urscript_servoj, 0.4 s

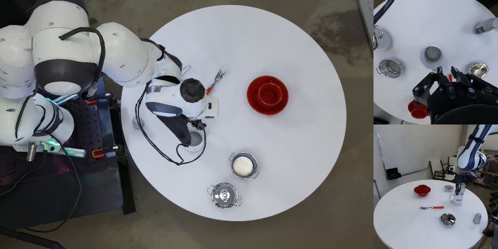R joints 1 27 -6 -138 11 165 -47, 481 -55 122, 0 1 -100, -53 85 1, 34. Camera 399 -397 1415, 5 25 -97, 98 -19 0
servoj([0.0098, 0.4744, -0.1050, -2.4069, 0.1905, 2.8784, -0.8199])
rq_move(155)

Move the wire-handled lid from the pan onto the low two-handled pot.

servoj([0.1783, 0.4236, -0.1376, -2.4872, 0.2017, 2.9090, -0.5678])
